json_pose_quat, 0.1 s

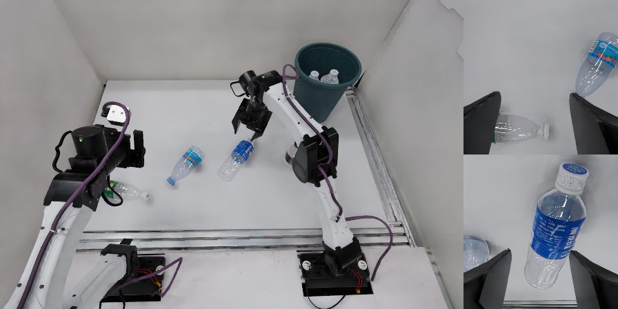R 428 -53 111, 17 13 -98, -41 -89 -19, 56. L 288 283 245, 86 -9 -51, -14 -99 -7, 67. Camera -108 11 854, 52 -2 -86, -2 -100 1
{"right": {"position": [0.428, -0.053, 0.111], "rotation": [0.080, -0.971, 0.215, -0.069], "gripper": 0.056}, "left": {"position": [0.288, 0.283, 0.245], "rotation": [0.007, 0.865, -0.079, 0.495], "gripper": 0.067}}

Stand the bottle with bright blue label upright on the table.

{"right": {"position": [0.411, -0.057, 0.094], "rotation": [0.035, -0.967, 0.249, -0.032]}, "left": {"rotation": [0.008, 0.866, -0.079, 0.494], "gripper": 0.066}}
